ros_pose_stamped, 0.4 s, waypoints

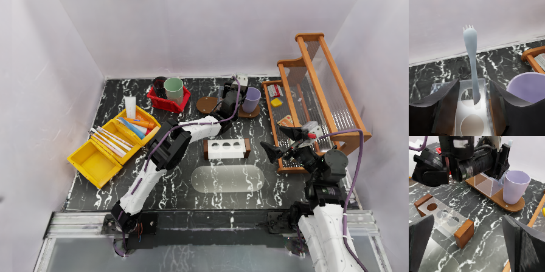R 244 -212 227, 79 61 5, 61 -79 0, 90. L 541 -112 147, 98 -21 -1, -21 -98 -6, 37. Camera -123 11 849, 51 2 -86, 0 -100 -2
right_pose: {position: {x: 0.2443, y: -0.2116, z: 0.2266}, orientation: {x: -0.652, y: -0.222, z: -0.687, w: 0.231}}
right_gripper: {position: 0.0899}
left_pose: {position: {x: 0.5405, y: -0.1124, z: 0.1468}, orientation: {x: 0.706, y: -0.095, z: 0.700, w: 0.052}}
left_gripper: {position: 0.0373}

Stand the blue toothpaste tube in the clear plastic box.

right_pose: {position: {x: 0.2446, y: -0.2119, z: 0.2274}, orientation: {x: -0.652, y: -0.221, z: -0.687, w: 0.231}}
right_gripper: {position: 0.0902}
left_pose: {position: {x: 0.4827, y: -0.0885, z: 0.1828}, orientation: {x: 0.700, y: -0.092, z: 0.707, w: 0.041}}
left_gripper: {position: 0.0379}
